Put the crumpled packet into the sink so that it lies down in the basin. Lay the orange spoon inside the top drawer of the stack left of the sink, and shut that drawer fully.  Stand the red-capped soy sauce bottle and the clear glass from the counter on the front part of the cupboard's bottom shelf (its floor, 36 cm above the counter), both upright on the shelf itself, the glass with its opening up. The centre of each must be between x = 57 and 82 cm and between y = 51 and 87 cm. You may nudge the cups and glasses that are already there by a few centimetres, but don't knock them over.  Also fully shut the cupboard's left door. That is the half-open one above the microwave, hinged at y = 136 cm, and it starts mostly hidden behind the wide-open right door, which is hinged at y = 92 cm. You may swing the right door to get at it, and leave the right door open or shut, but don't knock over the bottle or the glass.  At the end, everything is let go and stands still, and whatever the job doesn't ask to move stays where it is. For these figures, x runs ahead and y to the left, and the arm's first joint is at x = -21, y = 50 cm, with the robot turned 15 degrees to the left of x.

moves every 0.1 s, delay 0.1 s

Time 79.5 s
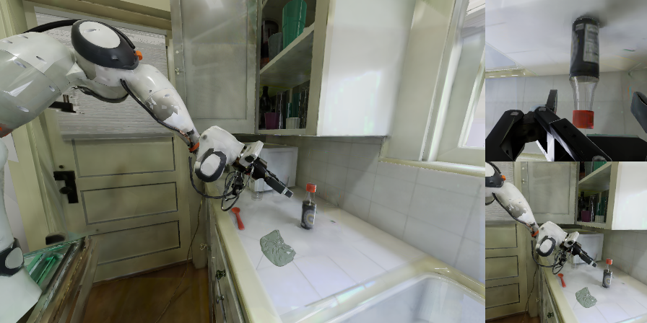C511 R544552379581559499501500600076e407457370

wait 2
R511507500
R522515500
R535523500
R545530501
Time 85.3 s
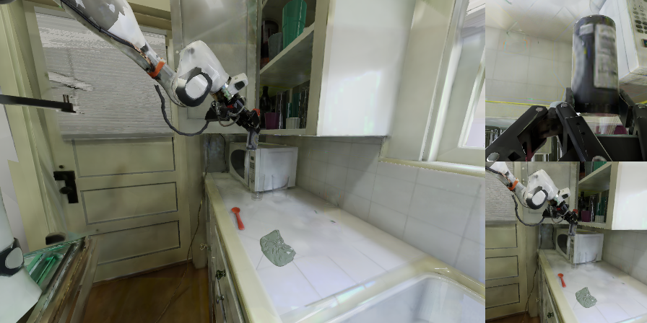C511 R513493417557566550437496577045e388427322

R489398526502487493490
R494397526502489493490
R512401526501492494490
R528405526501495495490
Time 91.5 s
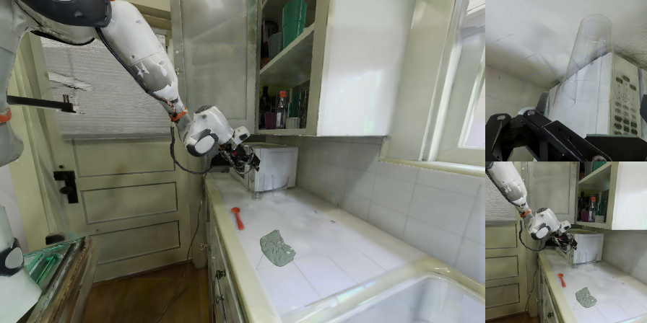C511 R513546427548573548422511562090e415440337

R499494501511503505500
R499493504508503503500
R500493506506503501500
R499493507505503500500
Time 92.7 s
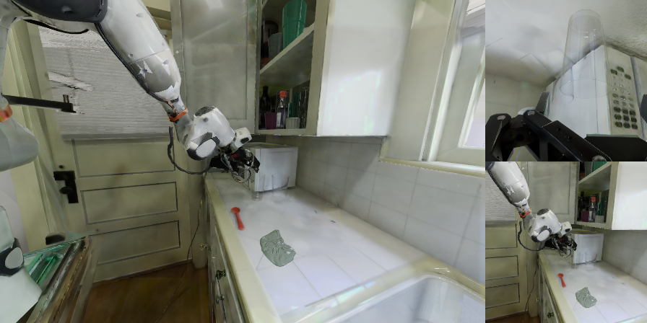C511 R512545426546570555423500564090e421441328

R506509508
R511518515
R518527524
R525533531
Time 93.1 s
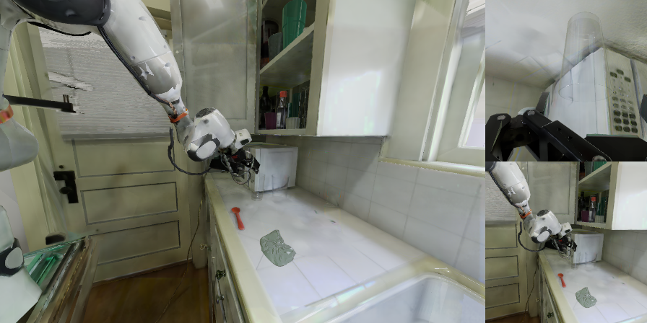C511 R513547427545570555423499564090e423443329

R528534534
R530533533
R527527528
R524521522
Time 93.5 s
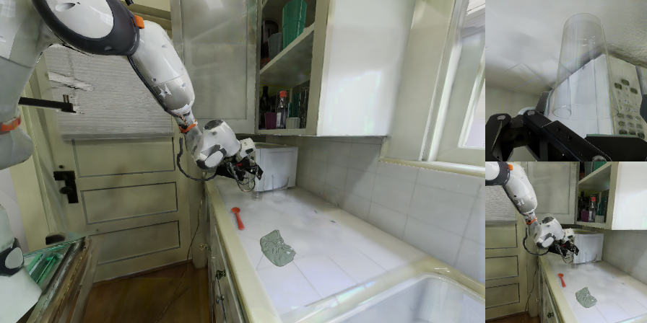C511 R517556434544570555423498564090e429450336

R519514517
R516508512
R512504509499499497500
R510502506498499497500
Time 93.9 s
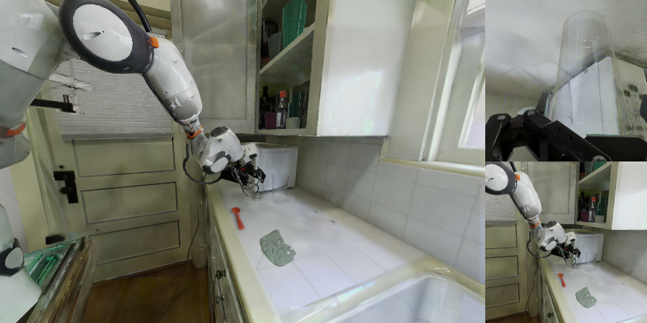C511 R521561438545570556424497565090e433455339

R508501505498499497500
R507501504498499497500
R506501504498499497500
R506501504498499498500
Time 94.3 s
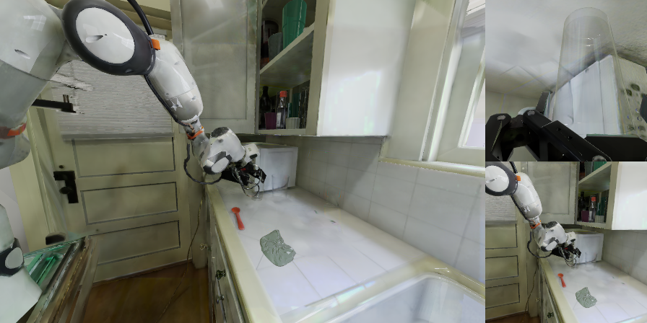C511 R522561439545570556424498565090e433456340

R506502504
R504501503
R502501501
hold
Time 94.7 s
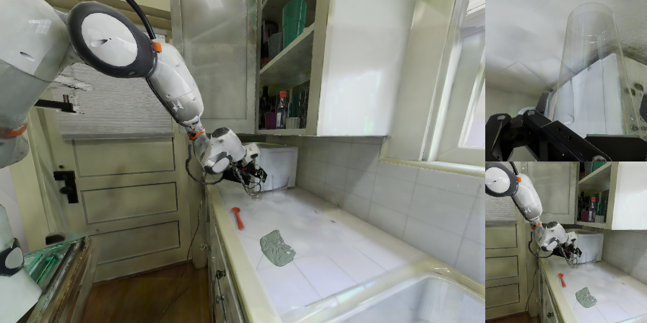C511 R523561440546569555423500564090e433457341

hold
hold
hold
hold
hold
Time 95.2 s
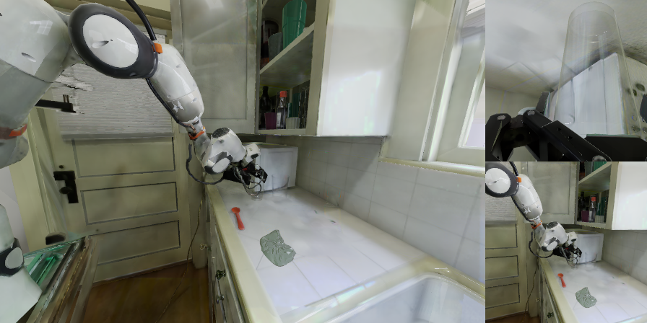C511 R523561440546569555423500564090e433457342

hold
hold
hold
R500499499500500500460
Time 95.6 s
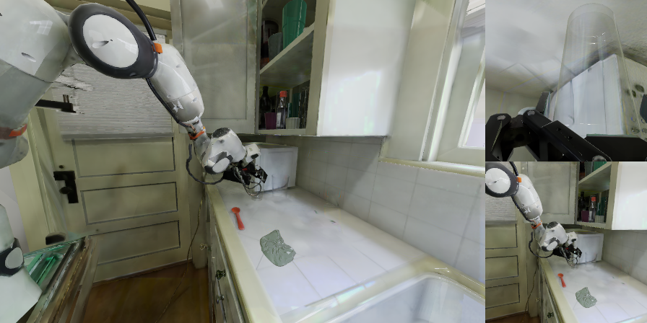C511 R523562440546570555423500564090e433457342

R500499499500500500460
R500499499500500500460
R500499499500500500460
R500497499500500500460
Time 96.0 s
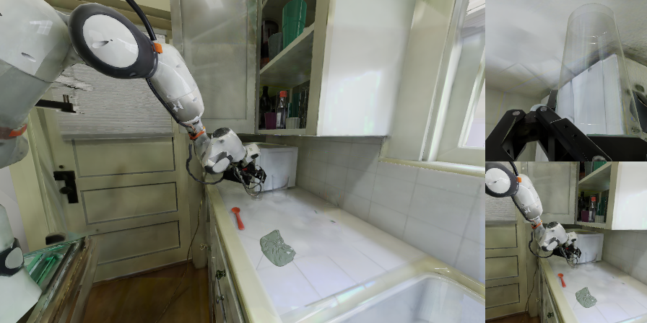C511 R523561440546570555423500564074e433457342

R500495499500500500460
R497484497500500500460
R494472495
R491452486498502501490
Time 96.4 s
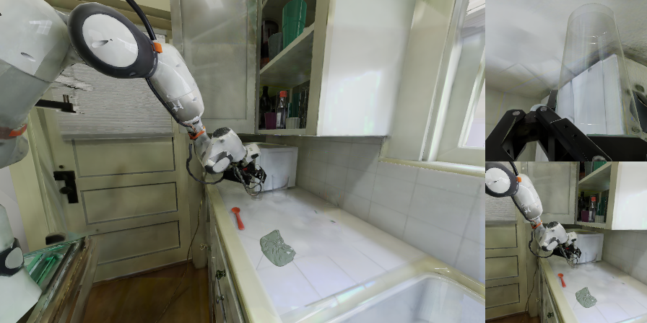C511 R524561440545570555423500564074e431455341

R486435477496504502490
R484420467496506503490
R483411459496509502490
R484408454497511502490
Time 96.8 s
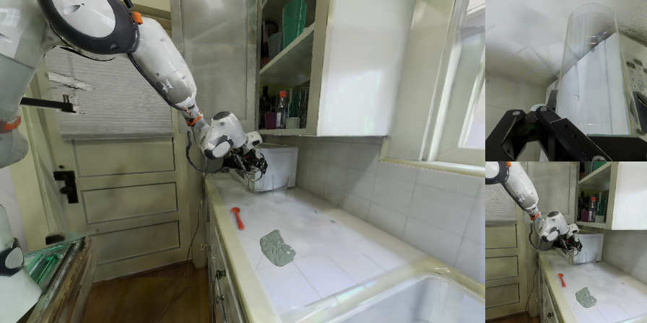C511 R524542435545573552425500566074e421445338

R485410452498512501490
R486413453500512501490
R488416454502513500490
R490418455502513500490
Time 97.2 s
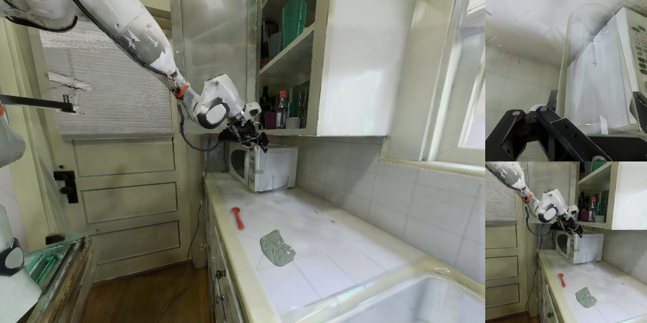C511 R523516422550574546431501573074e404433332

R492419455502512499490
R494420456502511498490
R496420456502511497490
R499420456501511497490
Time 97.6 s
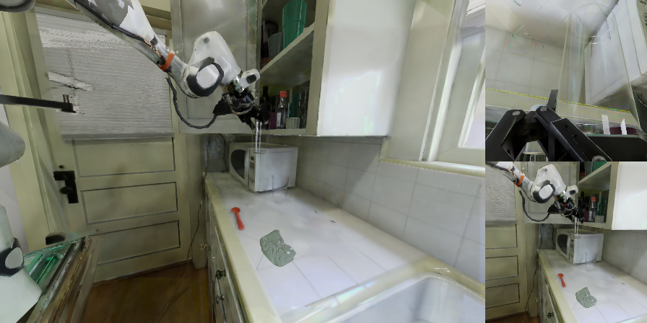C511 R522494412554572543438499579074e391428325

R503420456501510497490
R509418458501509497490
R514417460501509497490
R522418465500508498490
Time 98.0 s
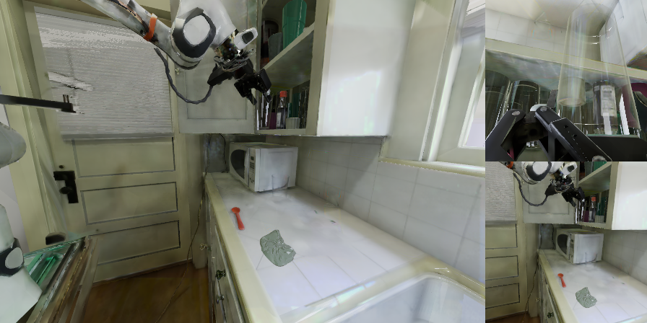C511 R522471400558571540444499583074e381425320

R530419470500507498490
R548446491499507498490
R566473510498506498490
R575510525497506499490
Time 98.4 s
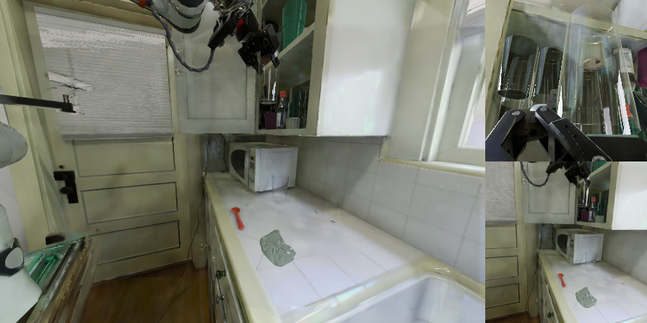C511 R527449391561570537448500585074e381426319

R579536532497506499490
R572544529499506499490
R562538525501506498490
R552528519503507497490
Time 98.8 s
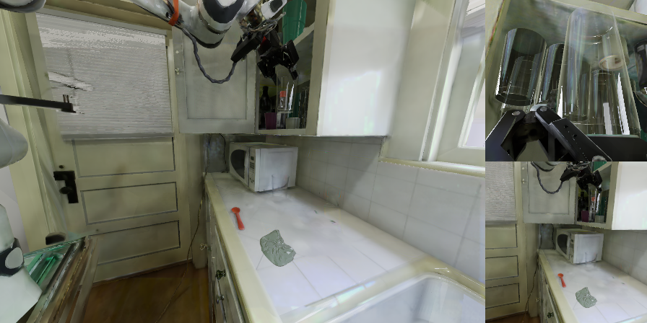C511 R546462397560573532451502587074e399430325

R545520514504507496490
R538516512504506496490
R533515511503505496490
R526510508502504496490
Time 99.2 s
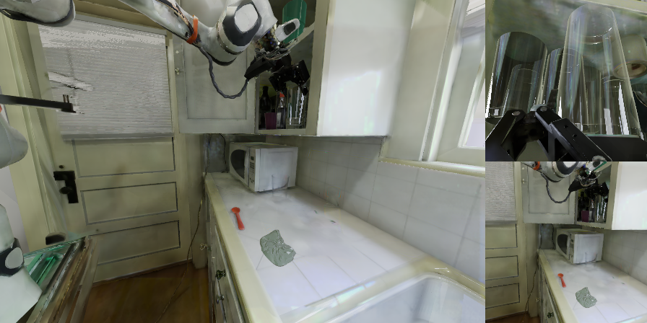C511 R554469399561573532454499589074e407433328

R520506507501504495490
R515501505501503495490
R512500504501503496490
R511500504501503496490
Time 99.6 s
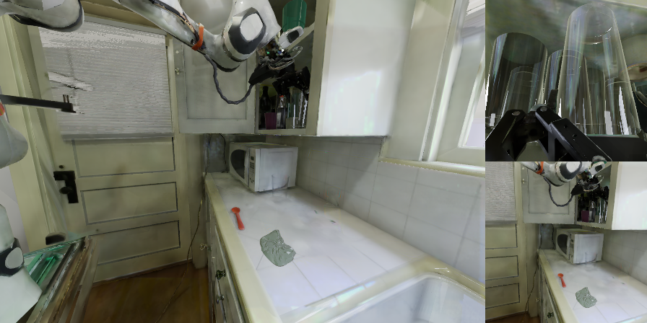C511 R557472400562572532455499589074e410435329

R511500504501503496490
R511500504501503496490
R510500504501503496490
R510500503501503496490
R509500503501502497490
R506500502
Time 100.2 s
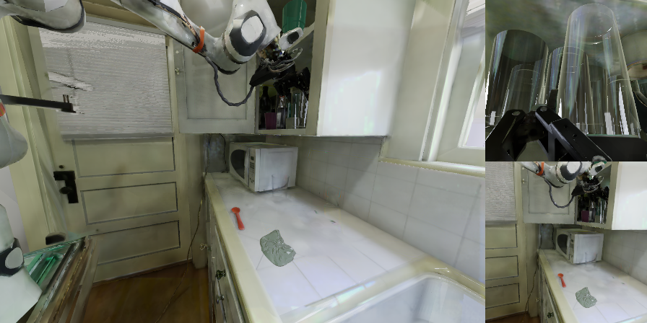C511 R558472400564570531457499590074e411435329

R503500501
hold
hold
hold
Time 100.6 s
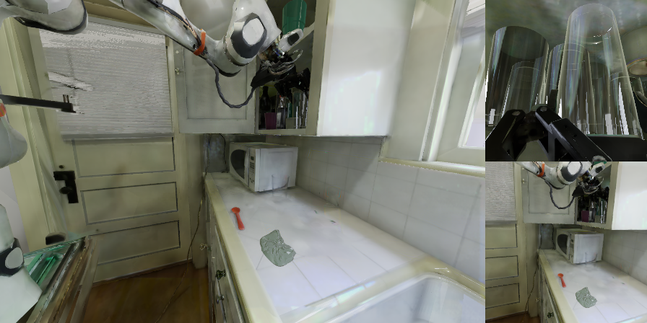C511 R559472401565570531457500590074e412436330

hold
R500500500499500500516
R500500500499500500516
R489495494500500500516
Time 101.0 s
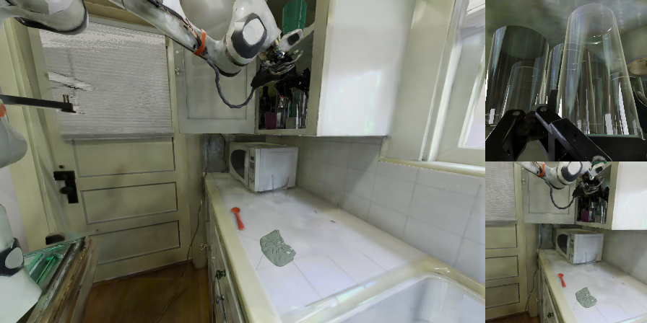C511 R559472401565569531457500590079e411436330

R478491488500500501510
R466488482
R454487477
R441499476499502506500
